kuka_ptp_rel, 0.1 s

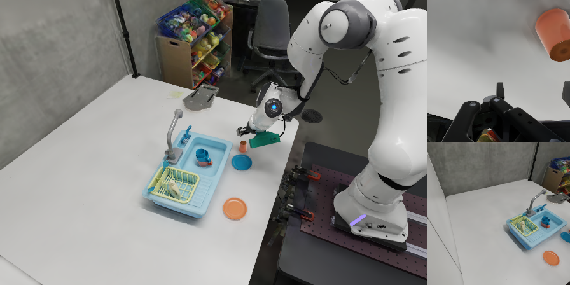R joints -39 39 5 -123 -132 164 147, 473 -280 81, 32 -40 -86, 77 63 0, 70. Camera 295 543 907, 27 -62 -74, -92 -40 0

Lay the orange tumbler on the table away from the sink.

PTP_REL {A1 -0.44, A2 -1.06, A3 0.60, A4 -1.06, A5 -2.03, A6 0.36, A7 0.39}
GRIP(68.9)
